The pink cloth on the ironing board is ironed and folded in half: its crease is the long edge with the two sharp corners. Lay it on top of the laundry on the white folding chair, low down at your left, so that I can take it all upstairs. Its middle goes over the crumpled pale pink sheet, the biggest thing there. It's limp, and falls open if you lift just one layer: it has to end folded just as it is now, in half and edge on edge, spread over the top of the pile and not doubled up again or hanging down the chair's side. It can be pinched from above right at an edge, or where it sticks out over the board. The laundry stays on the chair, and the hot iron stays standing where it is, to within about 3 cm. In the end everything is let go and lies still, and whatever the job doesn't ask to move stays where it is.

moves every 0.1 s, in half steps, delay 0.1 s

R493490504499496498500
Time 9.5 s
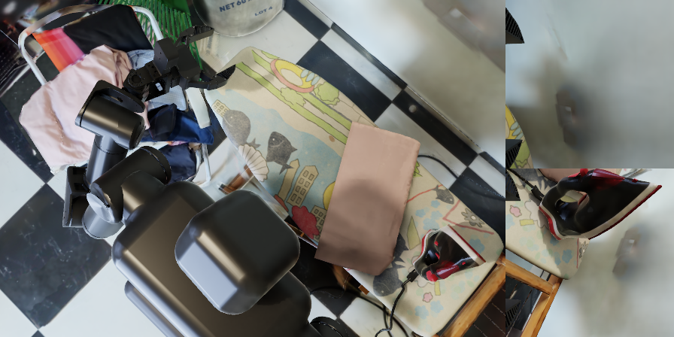C581 R627759200515557581598501481094e544763144 L488757365583524551551504414095e407783271

R485482505499492496500
R482476507499490496500
R482476507499492496500e491466471
R481476509498492494500e485460465
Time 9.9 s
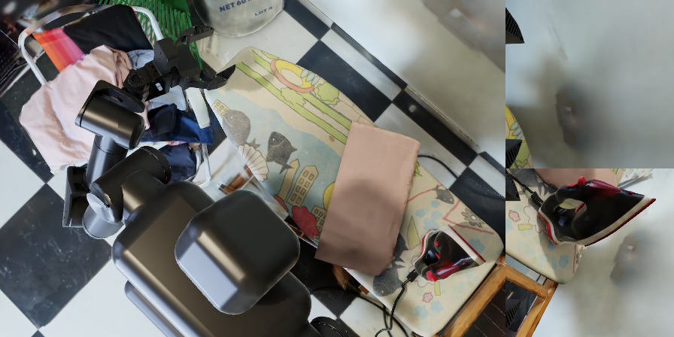C581 R625755202512557581599498486094e544761143 L488757365583524551551504414095e407783271

R481480503496492495500
R483480504496492495500
R485482505497492497500e493472480
R482480507499492496500e490466477
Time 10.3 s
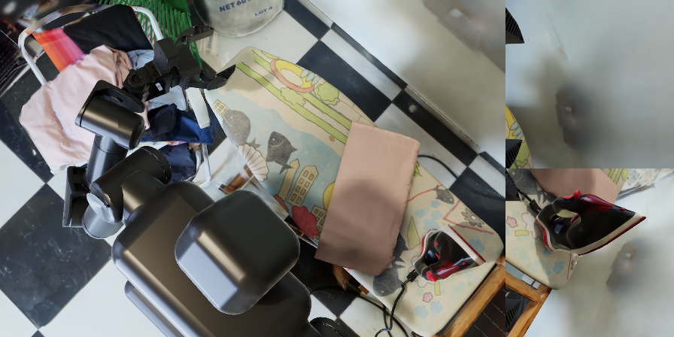C581 R621751203510558581600495492094e543756139 L488757365583524551551504414095e407783271

R484482506496492495500
R481482509498490494500
R479480513498490494500
R479480510498490494500e493472482
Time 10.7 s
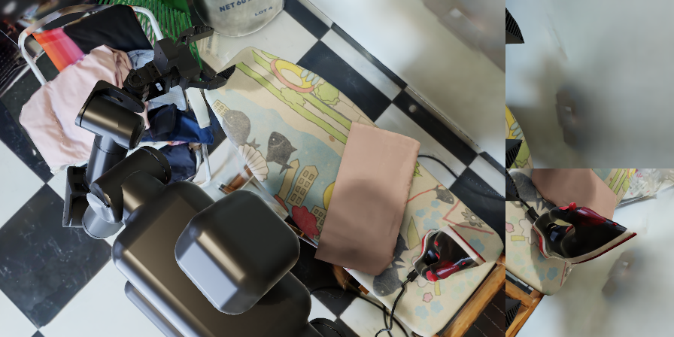C581 R618747205507558581600492498094e542752136 L488757365583524551551504414095e407783271

R479480510498490494500e493466480
R482482507496492495500
R488488508497494497500
R485488510497492497500
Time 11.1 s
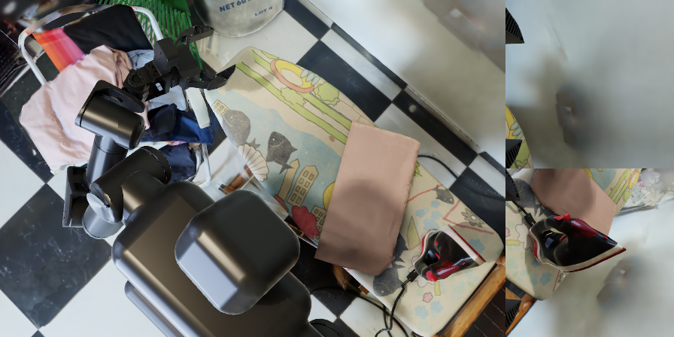C581 R614744207504559581599488504094e541747134 L488757365583524551551504414095e407783271

R481486511499490496500e494476487
R478482514499490496500e493470485
R481486511496492495500
R481484514498490494500
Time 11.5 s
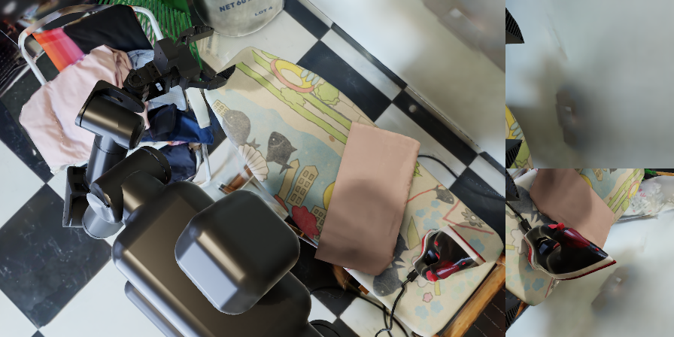C581 R610741209500560580598486510094e541744132 L488757365583524551551504414095e407783271

R479484516498490494500
R478484514498490494500e498478491
R485488510499492496500e494476490
R488492508497494497500
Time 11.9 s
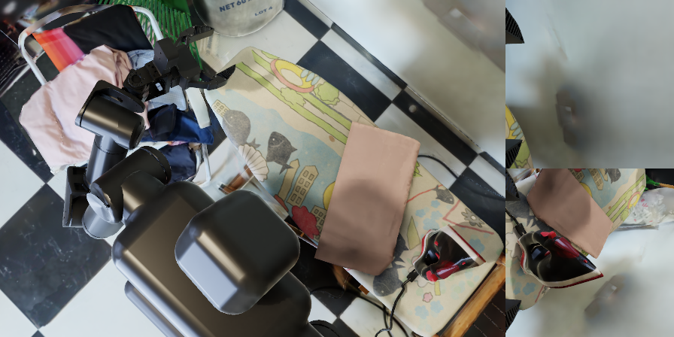C581 R606738212497561579597483517094e541742131 L488757365583524551551504414095e407783271

R482490513497492497500
R478486517499490496500
R478486517499490496500
R478486517498490494500e499478493
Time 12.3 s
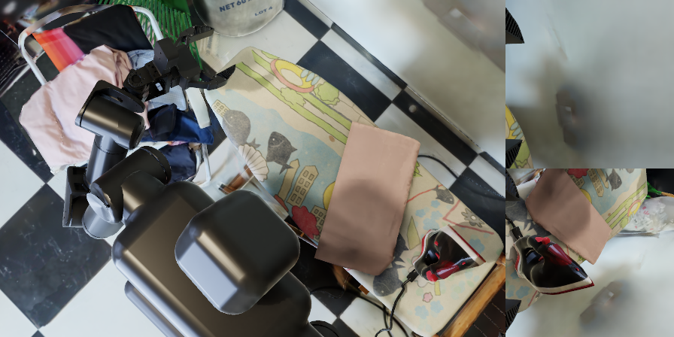C581 R603736214494562578595481523094e541739130 L488757365583524551551504414095e407783271

R478486517498490494500e498476491
R481488514496492495500
R486490512499494496500
R485494513499492496500
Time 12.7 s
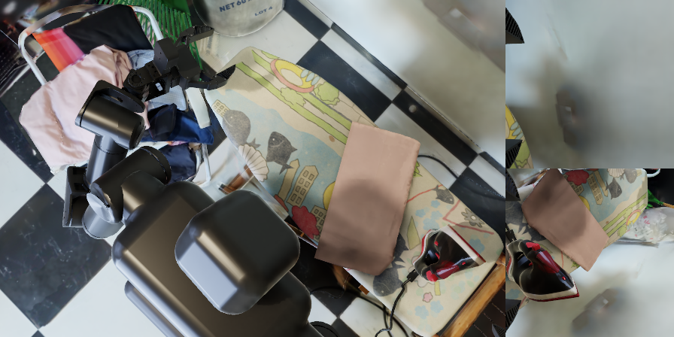C581 R599733217491563577593478529094e542737129 L488757365583524551551504414095e407783271

R479494516499490496500
R475492519499488496500e502482496
R476490518498488494500e502480496
R479494518498490494500
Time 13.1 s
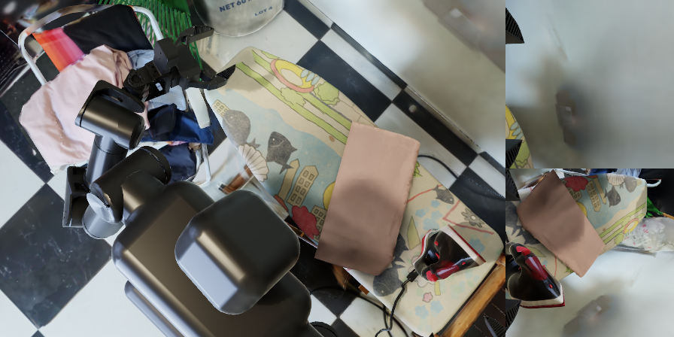C581 R594731221488564576590475535094e543735129 L488757365583524551551504414095e407783271

R477494520498490494500
R482494516499492496500
R482496519499490496500
R483498523498490494500
